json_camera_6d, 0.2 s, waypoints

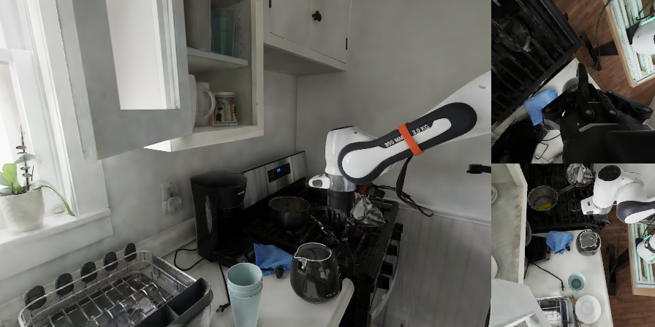R 290 239 736, 5 98 19, 19 18 -97, 26. Camera 566, -2 -97 -22
{"arm": {"position": [0.290, 0.239, 0.736], "rotation": [0.980, -0.087, 0.179, 0.192, 0.178, -0.965], "gripper": 0.026}}

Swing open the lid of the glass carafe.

{"arm": {"position": [0.299, 0.238, 0.729], "rotation": [0.933, 0.244, 0.266, 0.216, 0.214, -0.953], "gripper": 0.000}}
